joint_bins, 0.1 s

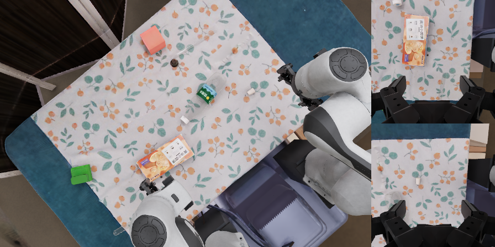R joints 1 -40 0 -152 1 112 46, 332 -242 310, -1 1 -100, -100 0 1, 85. L joints 1 -41 0 -153 -1 113 45, 333 249 312, 1 -2 -100, -100 -1 -1, 81. Camera 431 82 1247, 3 -2 -100, -63 -77 0

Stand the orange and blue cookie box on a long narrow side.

129 137 135 129 127 136 133 255 123 135 132 128 128 134 147 121
